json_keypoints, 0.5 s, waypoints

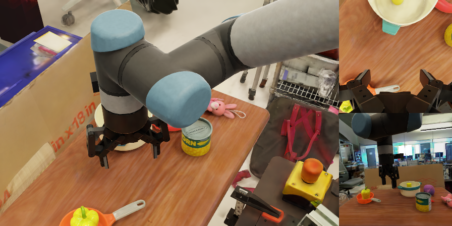R 544 -9 88, 0 0 -100, -67 -74 0, 85. Camera 205 379 730, 38 -59 -72, -84 -54 0
{"arm": {"points": [544.0, -8.6, 208.4, 578.7, 30.2, 88.3, 508.7, -47.6, 88.5]}}

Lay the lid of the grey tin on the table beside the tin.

{"arm": {"points": [491.8, -166.9, 196.3, 527.3, -128.0, 76.3, 457.1, -206.1, 76.2]}}
